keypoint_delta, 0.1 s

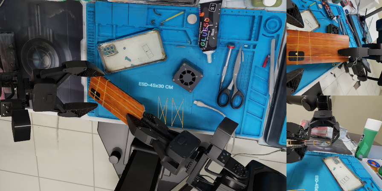R -143 589 -253, -85 34 39, 41 91 10, 8. L -223 624 -205, 80 59 -13, -32 24 -92, 90. Camera 702, -18 93 -32, 98 19 0

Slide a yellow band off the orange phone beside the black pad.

R500500500503508501497492499 L514495494499501496502498504
